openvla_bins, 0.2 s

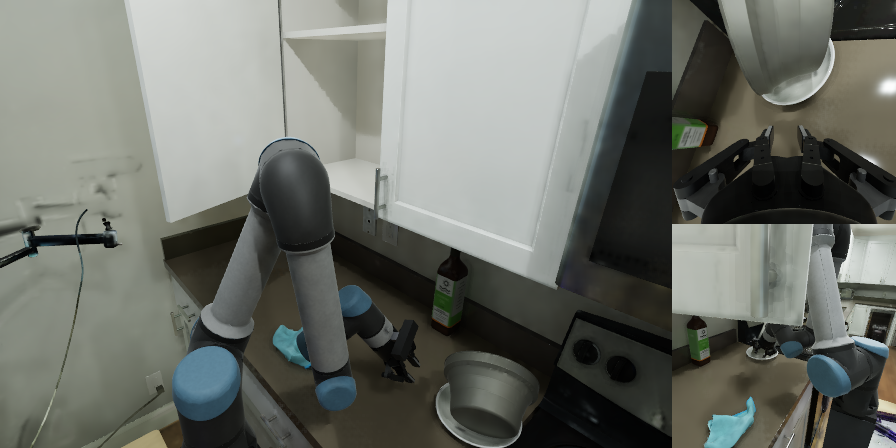R 191 370 976, 56 70 44, -44 70 -56, 35. Camera 828, 0 -92 -40

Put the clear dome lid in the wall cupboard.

128 119 136 102 88 125 127
